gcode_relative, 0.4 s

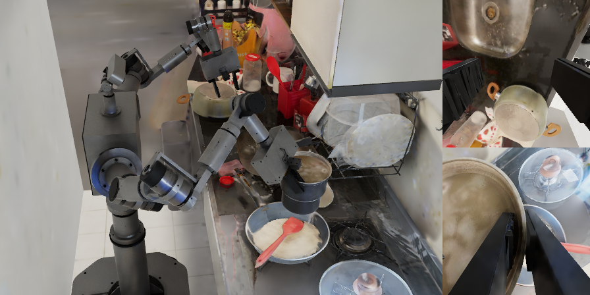R 472 -488 311, 56 -18 -81, -55 -81 -20, 9. L 383 260 223, 24 -2 -97, -95 -20 -23, 72. Camera 110 -1553 1196, 11 82 -56, 99 -14 0

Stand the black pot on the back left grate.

T1 G91 G1 X108.8 Y0.9 Z-23.2 A0.4 B-0.5 C-2.8 S0.0
T2 G91 G1 X0.0 Y0.0 Z0.0 A0.0 B0.0 C0.0 S71.9
